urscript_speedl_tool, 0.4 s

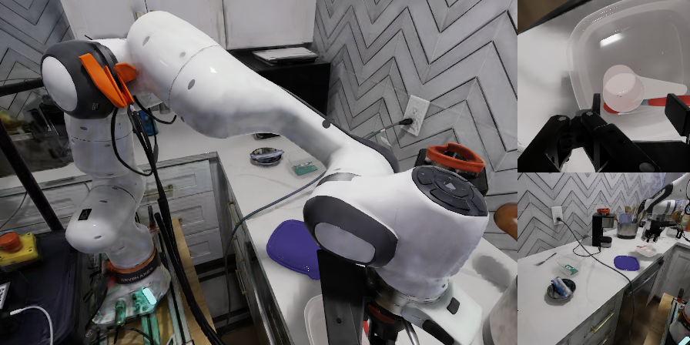R 181 500 201, -1 100 2, 8 -1 100, 64. Camera 592, -1 57 82, 100 2 0

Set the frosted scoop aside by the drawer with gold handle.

speedl(in_tool([-0.001, 0.000, 0.051, 0.00, 0.00, 0.01]), a=5)
rq_move(69)
